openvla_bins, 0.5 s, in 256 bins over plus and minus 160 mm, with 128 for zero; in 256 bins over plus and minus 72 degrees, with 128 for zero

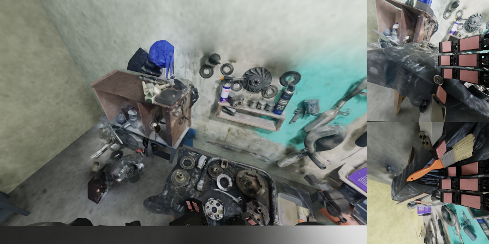R 304 557 726, -16 35 92, 68 -64 36, 34, tips -26 92 160, -27 137 164, -40 145 130, -37 164 104. L 47 494 798, 59 53 62, -39 85 -35, 28, tips -21 -99 155, -31 -130 148, -40 -145 121, -39 -162 93. Base. Camera 927, 0 -71 -71

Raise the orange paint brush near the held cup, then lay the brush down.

127 126 125 128 128 128 127 127 128 128 129 136 136 138 151 148 137 152 146 129 128 129 128 128 128 91 128 128 128 130 118 136 132 113 139 131 113 139 128 128 128
